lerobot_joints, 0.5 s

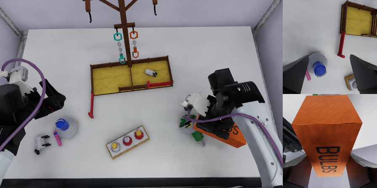R joints 10 88 78 -80 0 -54, 242 -290 161, -1 0 -100, 90 -43 -1, 62. L joints -1 67 54 -28 3 -22, 327 287 193, 76 -5 -65, 20 -93 31, 87. Camera 68 -35 899, 37 2 -93, 0 -100 -2
{"right_j1.pos": 9.8, "right_j2.pos": 88.4, "right_j3.pos": 77.8, "right_j4.pos": -80.2, "right_j5.pos": -0.4, "right_j6.pos": -54.2, "right_grip.pos": 72, "left_j1.pos": -0.5, "left_j2.pos": 66.6, "left_j3.pos": 54.3, "left_j4.pos": -27.8, "left_j5.pos": 3.3, "left_j6.pos": -21.8, "left_grip.pos": 100}

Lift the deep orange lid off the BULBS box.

{"right_j1.pos": -8.0, "right_j2.pos": 96.0, "right_j3.pos": 67.9, "right_j4.pos": -62.3, "right_j5.pos": 0.2, "right_j6.pos": -50.7, "right_grip.pos": 25, "left_j1.pos": -0.5, "left_j2.pos": 66.6, "left_j3.pos": 54.3, "left_j4.pos": -27.8, "left_j5.pos": 3.3, "left_j6.pos": -21.8, "left_grip.pos": 100}
